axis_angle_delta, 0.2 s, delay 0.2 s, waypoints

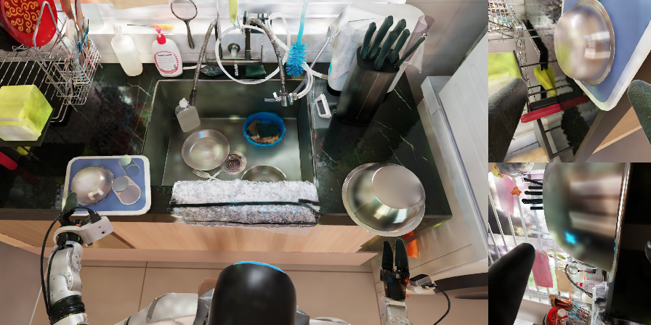R 251 -345 22, 97 3 23, 23 2 -97, 78. L 209 485 88, 82 35 -45, -42 -17 -89, 78. Camera -5 -6 862, 47 10 -88, 15 -99 -3

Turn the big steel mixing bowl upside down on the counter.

right position: 0.9 -1.2 4.4; rotation: 0.00 1.00 -0.06 6.1; gripper: 7.8
left position: 0.0 0.0 0.0; rotation: 0.28 0.93 0.24 0.1; gripper: 7.8
